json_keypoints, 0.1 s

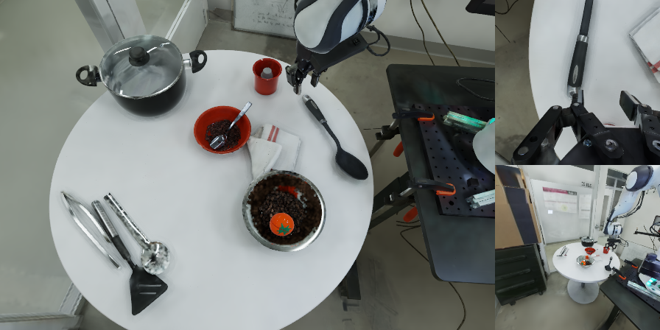R 435 -226 111, -7 9 -99, 83 55 -1, 48. Camera 573 337 718, 2 -45 -89, -100 -5 0
{"arm": {"points": [443.1, -235.8, 230.4, 406.2, -244.5, 111.5, 463.2, -206.6, 110.8]}}

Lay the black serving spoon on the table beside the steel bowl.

{"arm": {"points": [387.5, -207.1, 229.9, 345.3, -208.4, 111.0, 416.1, -176.4, 110.9]}}
